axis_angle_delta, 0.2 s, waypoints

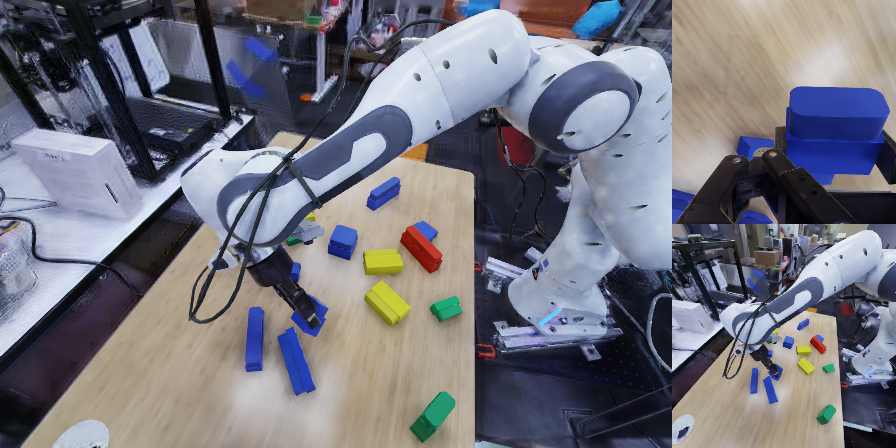R 544 211 112, -53 18 -83, -60 62 51, 63. Camera 467 513 693, 7 -69 -72, -98 -16 5

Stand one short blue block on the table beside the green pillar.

position: -2.5 0.8 -0.3; rotation: -0.47 0.44 -0.76 14.4; gripper: 2.3
